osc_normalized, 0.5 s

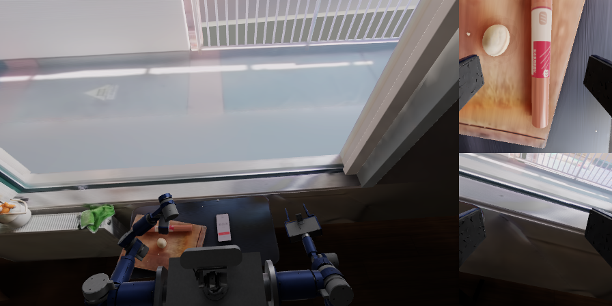R 384 -397 132, 92 0 -40, 11 -96 24, 86. L 349 265 145, 1 21 -98, 100 -4 0, 86. Camera -107 -48 1383, 57 -2 -82, -6 -100 -2

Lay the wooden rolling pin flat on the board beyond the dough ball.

done
